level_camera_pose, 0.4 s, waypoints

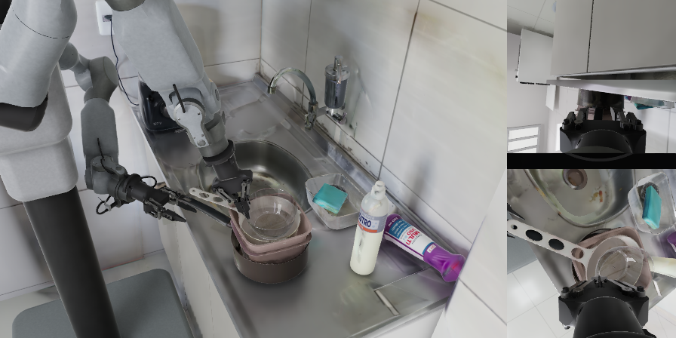R -14 695 763, 32 95 -3, 95 -32 -2, 4. L -172 792 874, 87 10 -49, 48 9 87, 47. Camera 838, 0 59 80, 100 0 0
R497674441532595497595468498004 L457698469587510451548509587047

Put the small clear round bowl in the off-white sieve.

R496674441532595497595468498016 L457698469587510452548509587048
